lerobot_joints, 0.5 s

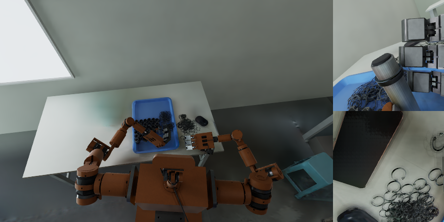R joints 136 -54 -129 -78 -61 -75 78, 420 -237 45, 32 -36 -88, -72 -70 2, 103, tips -129 -37 144, -211 -151 116, -188 -184 116, -160 -209 103. L joints -127 -76 -57 54 -86 -90 6, 540 106 66, 98 -18 -11, -15 -97 20, 25, tips -135 63 126, -131 103 123, -96 118 121, -72 142 109. Camera -166 12 1399, 56 4 -83, 6 -100 0
{"right_j1.pos": 135.8, "right_j2.pos": -54.5, "right_j3.pos": -129.1, "right_j4.pos": -77.7, "right_j5.pos": -60.8, "right_j6.pos": -75.2, "right_j7.pos": 78.1, "right_grip.pos": 90, "right_thumb_x.pos": -128.5, "right_thumb_y.pos": -36.6, "right_thumb_z.pos": 143.9, "right_index_x.pos": -210.8, "right_index_y.pos": -151.3, "right_index_z.pos": 115.6, "right_middle_x.pos": -187.9, "right_middle_y.pos": -183.5, "right_middle_z.pos": 115.6, "right_ring_x.pos": -160.2, "right_ring_y.pos": -208.6, "right_ring_z.pos": 103.4, "left_j1.pos": -127.4, "left_j2.pos": -76.2, "left_j3.pos": -56.9, "left_j4.pos": 53.7, "left_j5.pos": -85.6, "left_j6.pos": -89.7, "left_j7.pos": 5.8, "left_grip.pos": 20, "left_thumb_x.pos": -134.7, "left_thumb_y.pos": 62.7, "left_thumb_z.pos": 125.8, "left_index_x.pos": -130.6, "left_index_y.pos": 102.7, "left_index_z.pos": 123.2, "left_middle_x.pos": -95.7, "left_middle_y.pos": 118.1, "left_middle_z.pos": 120.7, "left_ring_x.pos": -71.6, "left_ring_y.pos": 141.6, "left_ring_z.pos": 109.2}

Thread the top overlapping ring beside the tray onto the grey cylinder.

{"right_j1.pos": 135.7, "right_j2.pos": -53.9, "right_j3.pos": -128.9, "right_j4.pos": -77.7, "right_j5.pos": -60.4, "right_j6.pos": -75.8, "right_j7.pos": 77.8, "right_grip.pos": 90, "right_thumb_x.pos": -128.7, "right_thumb_y.pos": -37.4, "right_thumb_z.pos": 143.4, "right_index_x.pos": -210.8, "right_index_y.pos": -151.3, "right_index_z.pos": 115.6, "right_middle_x.pos": -187.3, "right_middle_y.pos": -183.2, "right_middle_z.pos": 116.0, "right_ring_x.pos": -159.8, "right_ring_y.pos": -208.3, "right_ring_z.pos": 103.7, "left_j1.pos": -127.4, "left_j2.pos": -76.2, "left_j3.pos": -56.9, "left_j4.pos": 53.7, "left_j5.pos": -85.6, "left_j6.pos": -89.7, "left_j7.pos": 5.8, "left_grip.pos": 20, "left_thumb_x.pos": -134.5, "left_thumb_y.pos": 62.5, "left_thumb_z.pos": 126.0, "left_index_x.pos": -130.5, "left_index_y.pos": 102.7, "left_index_z.pos": 123.6, "left_middle_x.pos": -95.8, "left_middle_y.pos": 118.3, "left_middle_z.pos": 120.8, "left_ring_x.pos": -71.6, "left_ring_y.pos": 141.6, "left_ring_z.pos": 109.2}
